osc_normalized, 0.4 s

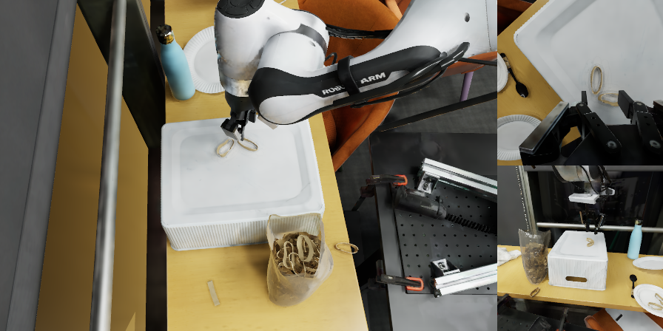R 683 -132 232, 0 0 -100, 43 90 0, 49. Camera 640 332 985, 4 -44 -90, -100 -6 -1

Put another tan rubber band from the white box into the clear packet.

[0.008, 0.001, -0.228, 0.000, 0.000, 0.000, 0.03]
